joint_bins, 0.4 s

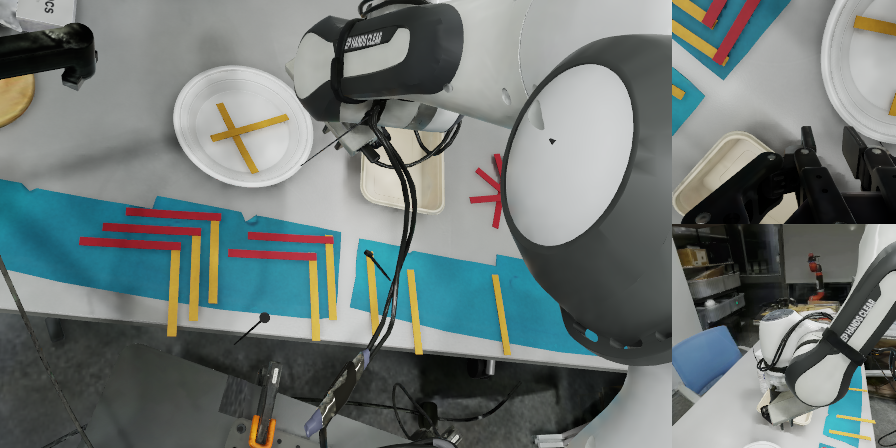R joints 10 29 5 -121 -7 151 54, 562 143 142, 2 0 -100, 57 82 1, 27. Camera 53 246 865, 45 -17 -88, 27 -91 31

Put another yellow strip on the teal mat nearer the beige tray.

145 137 124 145 129 120 158 77
